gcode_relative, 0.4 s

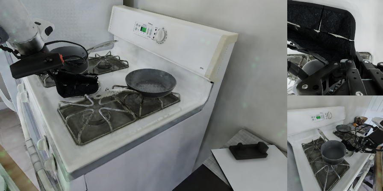R 348 180 90, 40 29 -87, -83 52 -21, 9. Camera 68 -461 420, 68 50 -55, 62 -78 6

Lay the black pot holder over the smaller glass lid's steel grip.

G91 G1 X3.1 Y4.5 Z-1.5 A-14.8 B8.8 C0.0 S0.4
